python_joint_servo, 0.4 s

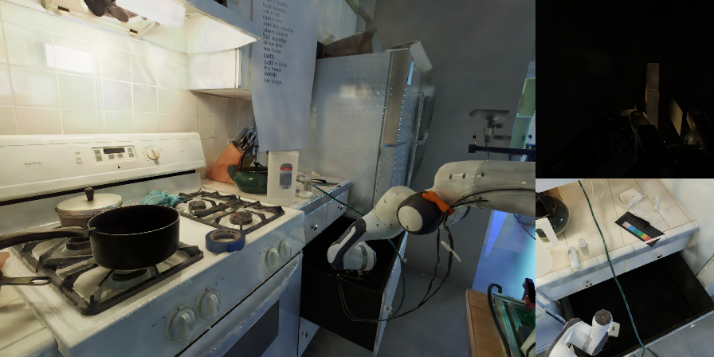R joints -30 96 -9 -54 26 142 27, 506 -353 -447, -3 16 -99, 98 22 0, 29. Camera 262 658 328, 54 -81 -21, -83 -56 5
arm.servo_j([-0.526, 1.674, -0.156, -0.946, 0.454, 2.471, 0.471])
arm.gripper.move(0.029)

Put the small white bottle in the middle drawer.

arm.servo_j([-0.531, 1.665, -0.144, -0.965, 0.456, 2.492, 0.458])
arm.gripper.move(0.040)
